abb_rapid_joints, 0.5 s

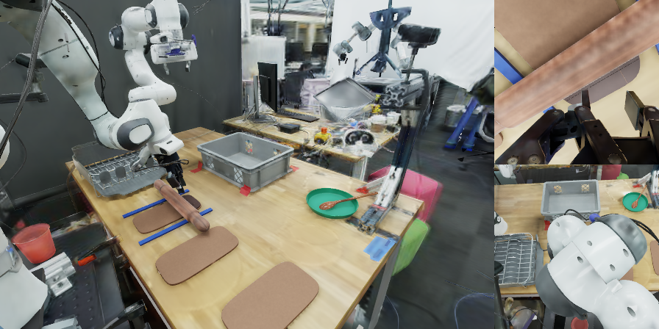R joints 64 33 -25 -134 24 172 48, 460 277 85, 21 -4 -98, 49 87 7, 41. Camera 219 -526 546, 51 75 -43, 81 -58 -5
MoveAbsJ [64.1,33.0,-25.4,-134.1,24.4,171.5,48.3], vmax, fine, tool0;
g_MoveTo 41.4;

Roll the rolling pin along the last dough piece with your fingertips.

MoveAbsJ [66.1,31.2,-24.8,-138.7,25.0,174.4,49.7], vmax, fine, tool0;
g_MoveTo 41.8;
